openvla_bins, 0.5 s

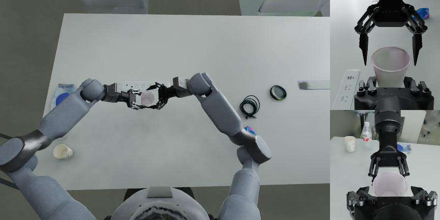R -91 -57 966, -83 18 53, -5 -96 26, 92. L -96 -44 1011, 72 13 68, 5 97 -24, 59. Camera 1090, 3 -34 -94

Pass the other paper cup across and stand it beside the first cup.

170 120 101 128 128 128 227 128 128 128 128 128 128 141
